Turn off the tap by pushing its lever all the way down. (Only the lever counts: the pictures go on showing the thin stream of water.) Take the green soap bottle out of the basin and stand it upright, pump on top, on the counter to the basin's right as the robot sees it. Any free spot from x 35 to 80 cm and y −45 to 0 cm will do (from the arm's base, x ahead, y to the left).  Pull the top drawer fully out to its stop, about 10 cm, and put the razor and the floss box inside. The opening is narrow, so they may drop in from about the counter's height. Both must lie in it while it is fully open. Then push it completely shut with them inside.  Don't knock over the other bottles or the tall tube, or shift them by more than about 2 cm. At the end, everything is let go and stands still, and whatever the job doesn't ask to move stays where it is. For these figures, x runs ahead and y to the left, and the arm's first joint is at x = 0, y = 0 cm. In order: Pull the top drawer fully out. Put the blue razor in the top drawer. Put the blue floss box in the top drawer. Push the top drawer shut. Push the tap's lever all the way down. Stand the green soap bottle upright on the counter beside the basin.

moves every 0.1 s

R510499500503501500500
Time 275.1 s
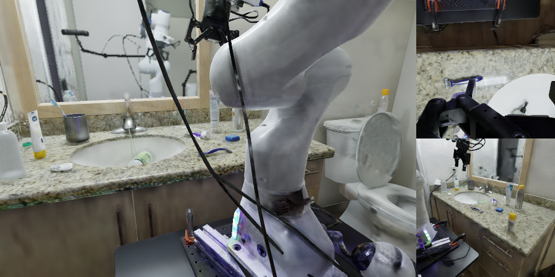C517 R499499420484597482406480472088e546428318

R520498500506501500500
R540496501512503499500
R558494501517504499500
R573492499522505499500
R581491497525505500500
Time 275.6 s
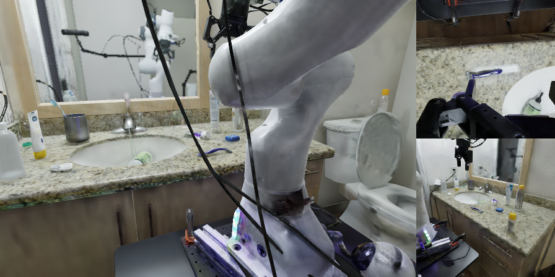C517 R515497422487599495404486474088e547435308

R583492495527505500500
R583493495528505500500
R579494495528505499500
R574495496527504499500
R562496497523503499500
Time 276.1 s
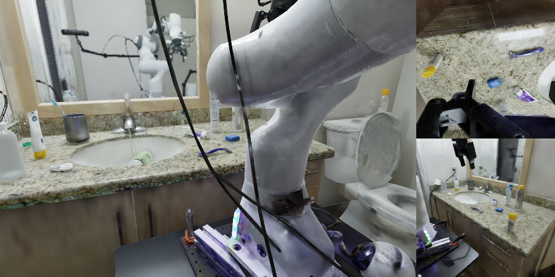C517 R546493421489596526402494479088e545453287

R552497498520502499500
R539498500515501498500
R530498501512501498500
R519499501508500498500
R512500501505500499500
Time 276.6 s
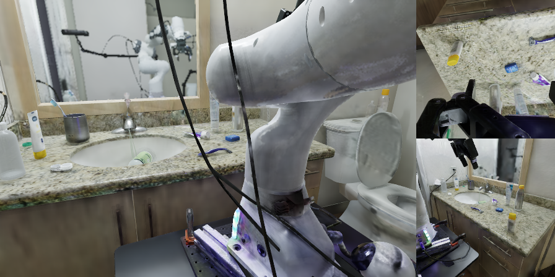C517 R558492420490591540402497481088e542463280

R507501501504499499500
R506502501503499499500
R506502501503499498500
R506501500503500498500
R505501500
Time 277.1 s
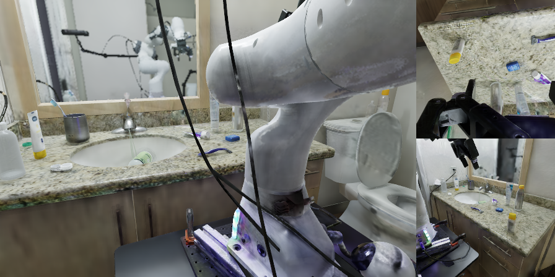C517 R559492421491590542402499481088e542464280

R503501499
hold
hold
hold
hold
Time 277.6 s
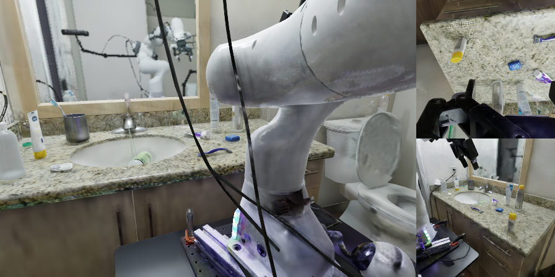C517 R559492420491590543402500481088e541466279

hold
hold
R507505504499502504460
R514511507499505508460
R526526511498509516460
R535539514497514522460
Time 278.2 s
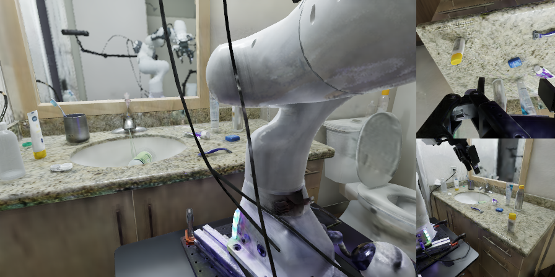C517 R563496422485588545402490485062e543464280

R541554515496517527469
R542563514495519530478
R540570512494520531487
R538572510494521532500
R534573509495520533500
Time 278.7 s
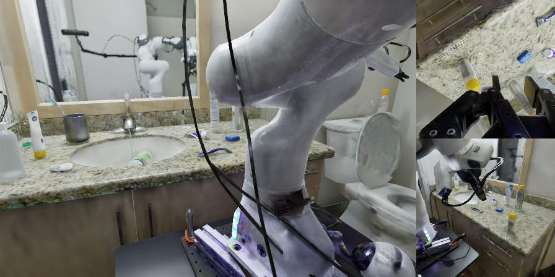C517 R578520425463579550412453509035e550457286

R533574508495520533500
R535574508495519533500
R537574508494519533500
R539574510494518532500
R539574511495518531500
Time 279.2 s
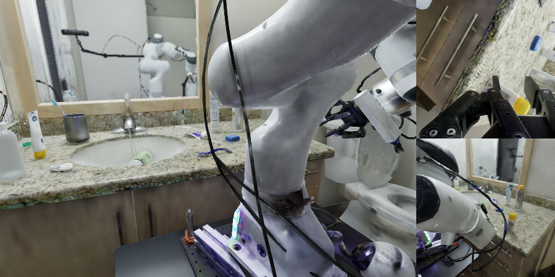C517 R588550426447560559444422529035e569458296

R538574514495517530500
R537572517497517529500
R528568525499514526500
R519564533500513523500
R508554537501509517500
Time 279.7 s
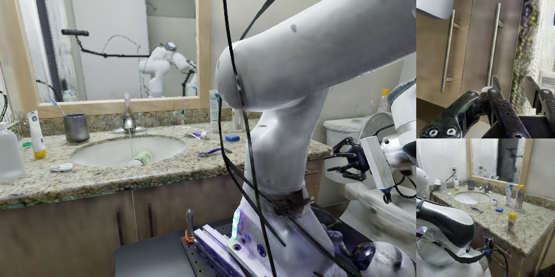C517 R596579429442547567476412541035e589473304

R500545538501507512500
R499530533501505508500
R501519526501503505500
R506509517500502503500
R510503510
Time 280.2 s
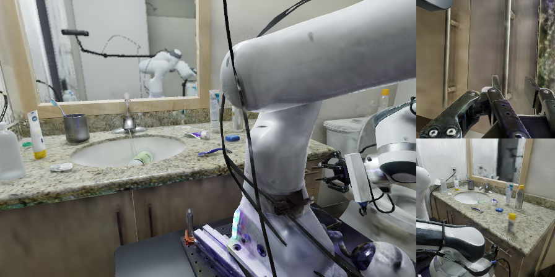C517 R592590438441541570484410540035e597487309

R511500506
R511499505
R510499505
R508498505
R505498505
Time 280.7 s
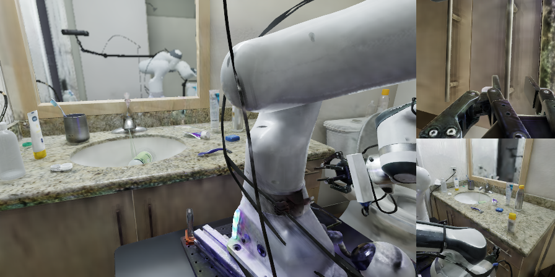C517 R595590439442542570484410541035e598487310

R502497504
R500496503
R499496501
R499496499
R499497499
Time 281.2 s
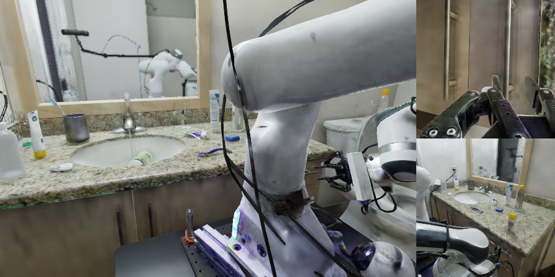C517 R595590440442542570485410542035e598487311

R499498498
R499498498
R500498498
R500498498
hold
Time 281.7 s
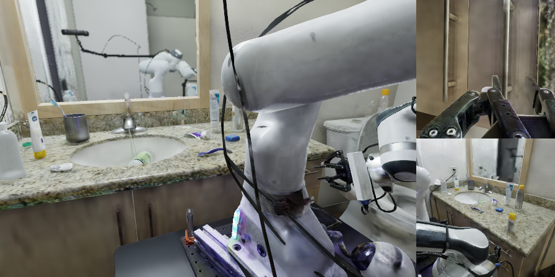C517 R595590440442541570486410541035e598487311

hold
hold
hold
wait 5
R492505506
R485509511
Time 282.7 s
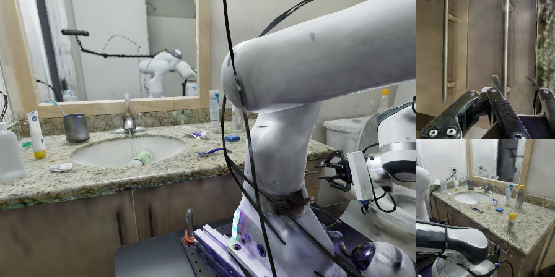C517 R594589440441541570486410541035e598488310

R481513517
R480517521
R482520521
R485521519
R489520516
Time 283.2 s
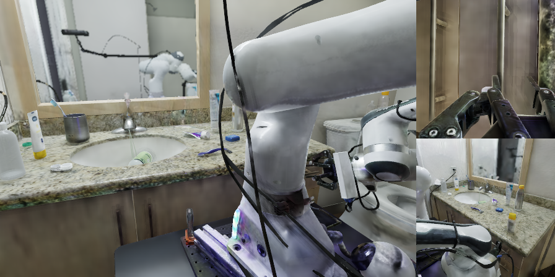C517 R587591446440539570487409540035e601492314

R491519513
R496517508499502498500
R499514504499502498500
R501512502499501498500
R503512500498501497500
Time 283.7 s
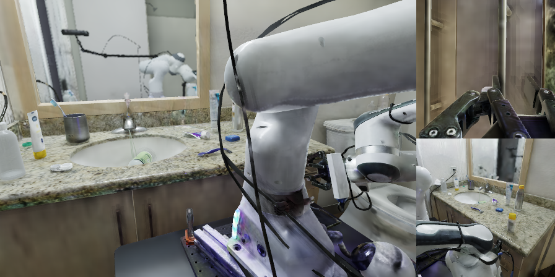C517 R584593449440538570488409539035e602494316

R504512500498501497500
R504512500498501497500
R502510500498501497500
R501508500
R500505500
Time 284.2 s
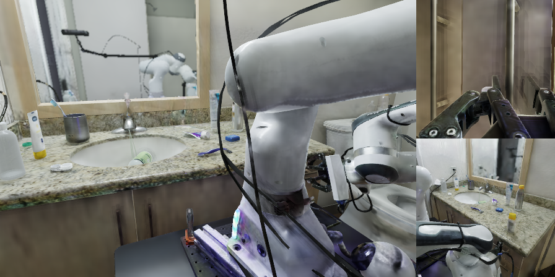C517 R585596449442541571487410541035e602495316

R500502500
hold
hold
hold
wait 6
R500499499500499500465
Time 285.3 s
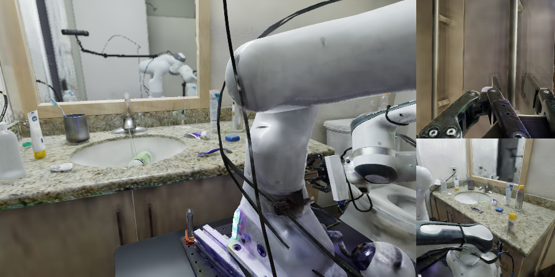C517 R585596449442541570486410541034e603495317

R500499499500499500465
R500499499500499500468
R500499499500499500477
R499499499500499501486
R499498499501499501490
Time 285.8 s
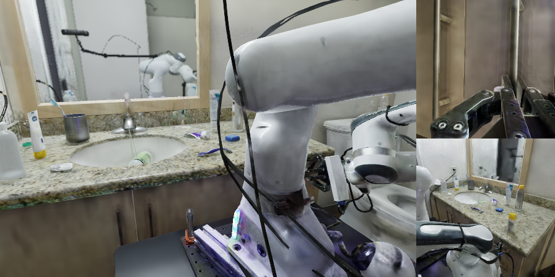C517 R585596449442542570485410541011e603495317

R499498499501499501490
R499498499501499501490
R499498499
R499498499
R499498500
R499498500
R499498500
R499498501
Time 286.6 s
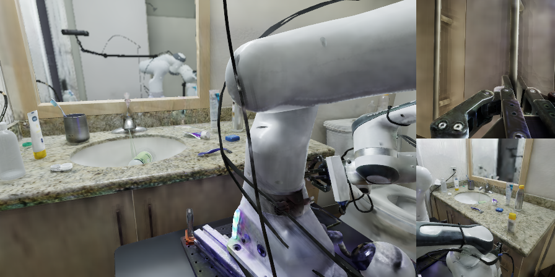C517 R585596449441541570485410541011e602495316

R499498501
R499498501
R499498501
R499498501
R499498501
R499498501
R502499492
R505499483
R510500469
R515501458
R518502450
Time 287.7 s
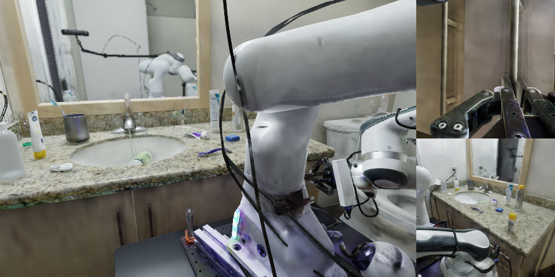C517 R587596443441539571487409539011e600494312

R520504446
R518504451497501498490
R516505458497501498490
R512505469496500498490
R510505477496500498490
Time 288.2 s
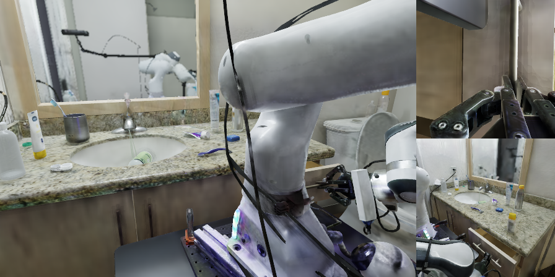C517 R592596429441537572488408538011e594491303

R508505481496500498490
R508505482496500498490
R508505482496500498490
R509505481496500498490
R508505483496500498490
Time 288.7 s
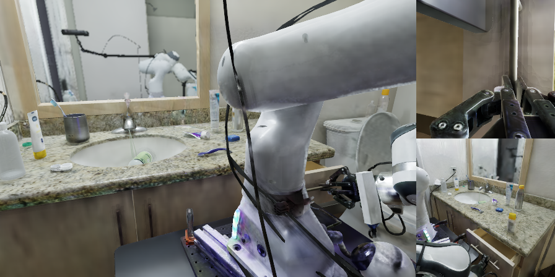C517 R593596425441537572488408538011e593490302

R507505486496500498490
R506505488496500498490
R505505490496500498490
R505505490496500498490
R505505490496500498490
R505505490496500498490
R505505490496500498490
R505505490496500498538
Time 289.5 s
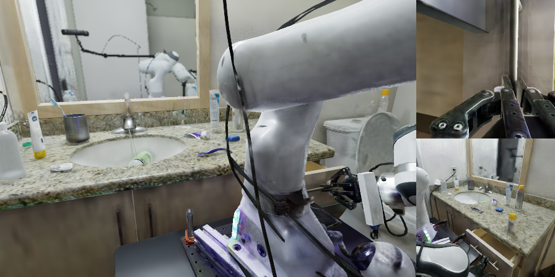C517 R594596425441538572488408538011e592490301

R505505490496500498538
R505505490496500498537
R504505493497500498528
R501505497497499499519
R499504500498499500511
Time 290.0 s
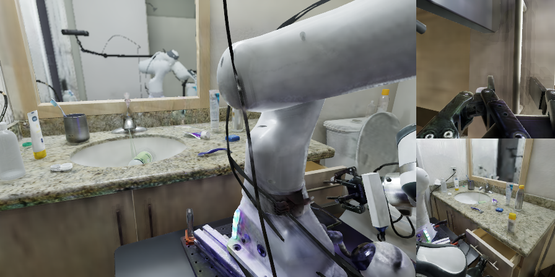C517 R596597422442540571485409540047e592488301

R498504502
R497503503
R498503503
R500502502
R501502501
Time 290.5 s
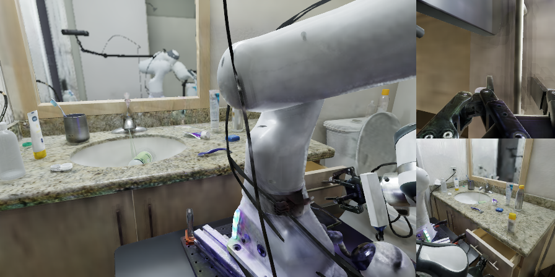C517 R594597422441541570486410541048e593487302

R502501500
R503501500
R503501500
R509496493
R514491487
R516478483
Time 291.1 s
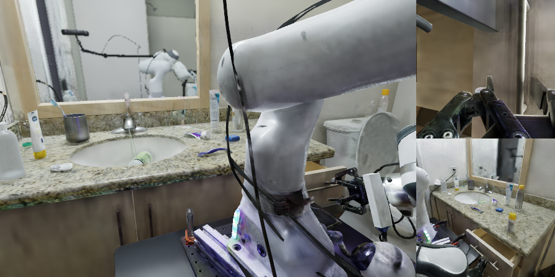C517 R597597421442542570485410542048e592486302

R515465481
R509445488499501499500
R503430495497501498500
R490419508492501494500
R479414516487500491500
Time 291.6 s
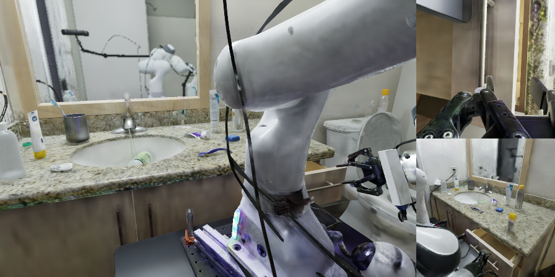C517 R603577420444545570483412544048e584473299

R466420525481500487500
R458430529476501484500
R448447533473502483500
R442461534472503482500
R440474536472504482500
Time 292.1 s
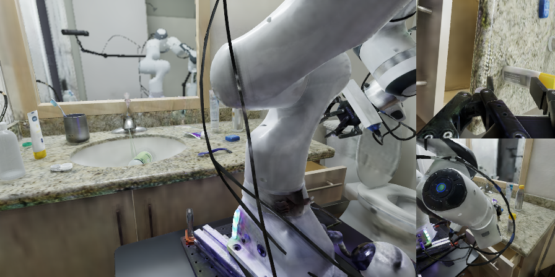C517 R588547437455570556468429563048e570444311

R441482537473504482500
R441488537474505482500
R442491538475505482500
R438495533477505483500
R435498528479505483500
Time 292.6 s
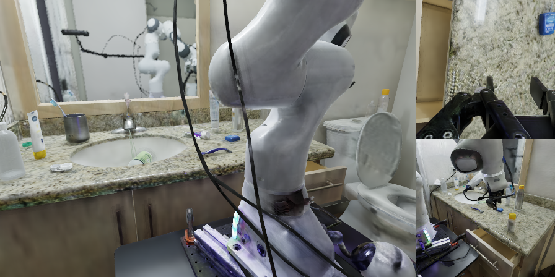C517 R561539454474591532457460581048e552425333

R433503516481504484500
R430506506482504486500
R430511492484503489500
R431514483486503490500
R432517475488503491500
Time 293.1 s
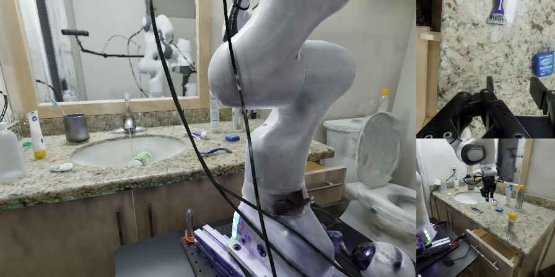C517 R531542456490599514455484588048e540420345

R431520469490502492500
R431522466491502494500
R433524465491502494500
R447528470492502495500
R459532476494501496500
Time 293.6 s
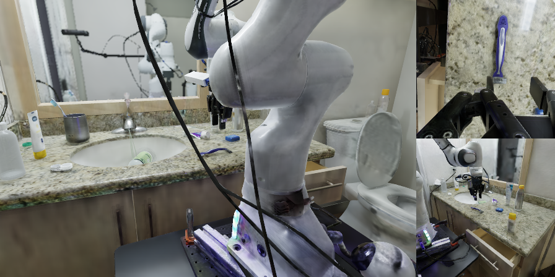C517 R505550446499600504455496589048e533419350

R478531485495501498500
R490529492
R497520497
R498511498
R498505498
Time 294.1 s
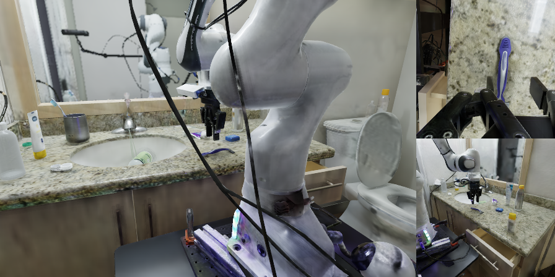C517 R502558443501600500455501589048e529419357

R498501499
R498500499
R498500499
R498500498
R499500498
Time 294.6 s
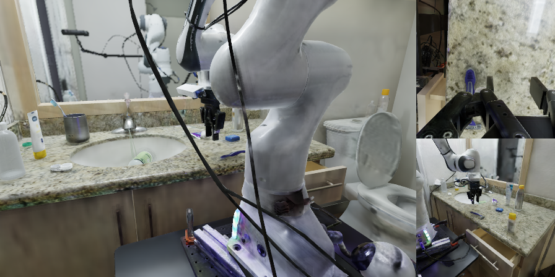C517 R501558444500600500456500590048e529419357

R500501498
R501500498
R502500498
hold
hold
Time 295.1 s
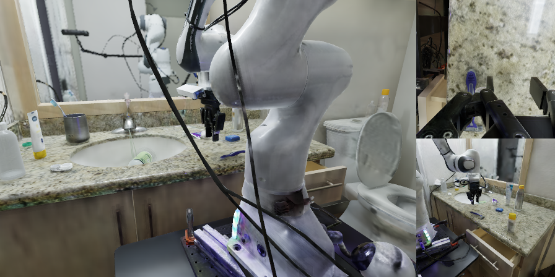C517 R501558443500600500457500590048e529419357

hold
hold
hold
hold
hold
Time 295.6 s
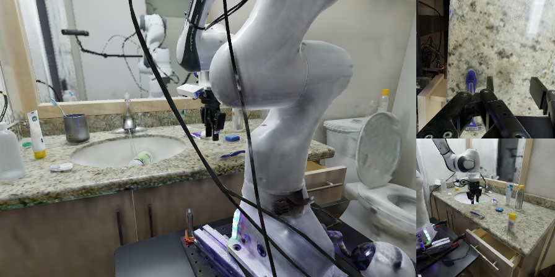C517 R501558443500600501456499590048e530419356

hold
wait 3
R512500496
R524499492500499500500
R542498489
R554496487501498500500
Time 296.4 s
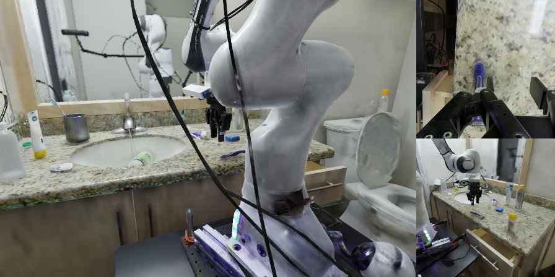C517 R508558441499600500456500590048e531419354

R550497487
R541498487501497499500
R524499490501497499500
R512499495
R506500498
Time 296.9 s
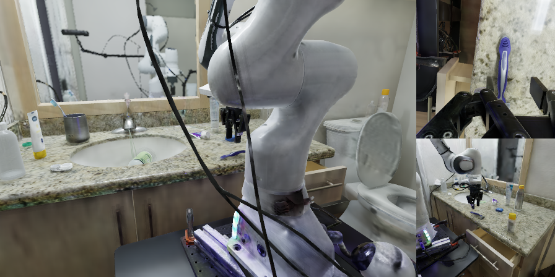C517 R519558437498600500454499589048e534420347

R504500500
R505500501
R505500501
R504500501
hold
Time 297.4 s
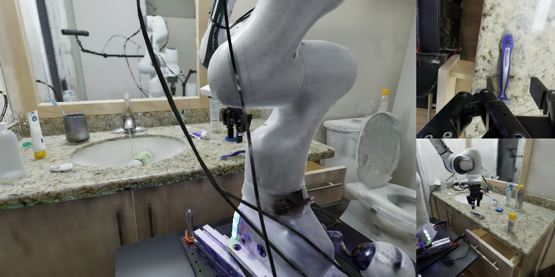C517 R520558437500600501453499588048e535420347

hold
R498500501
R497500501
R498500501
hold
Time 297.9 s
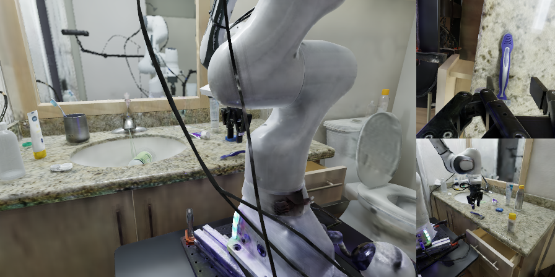C517 R520558437500600501452499588048e535420347

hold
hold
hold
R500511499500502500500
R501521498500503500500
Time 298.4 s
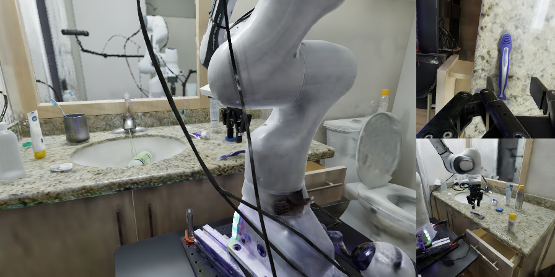C517 R520558438499600502454498589048e535420348

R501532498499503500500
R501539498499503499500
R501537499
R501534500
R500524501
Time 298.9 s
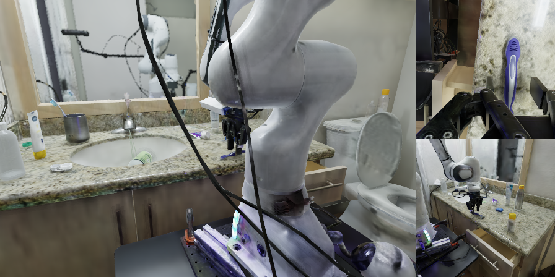C517 R520569437500600502456498590048e532420357

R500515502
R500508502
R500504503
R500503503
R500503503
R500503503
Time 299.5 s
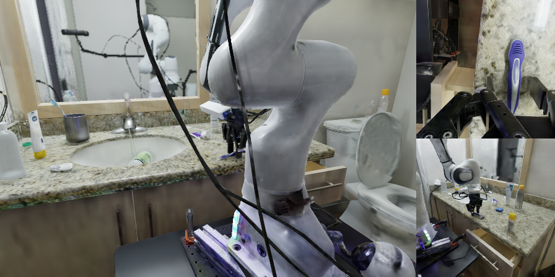C517 R520571436500600502456499590048e531420361

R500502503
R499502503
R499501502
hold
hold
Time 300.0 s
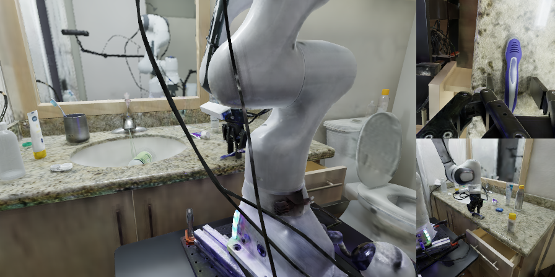C517 R520572437500600501457499590048e530420363

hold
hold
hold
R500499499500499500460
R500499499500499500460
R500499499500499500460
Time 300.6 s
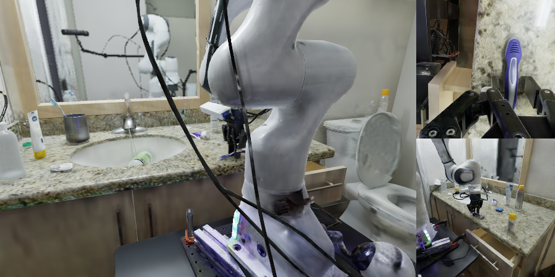C517 R520572437500600501457499590032e530420363

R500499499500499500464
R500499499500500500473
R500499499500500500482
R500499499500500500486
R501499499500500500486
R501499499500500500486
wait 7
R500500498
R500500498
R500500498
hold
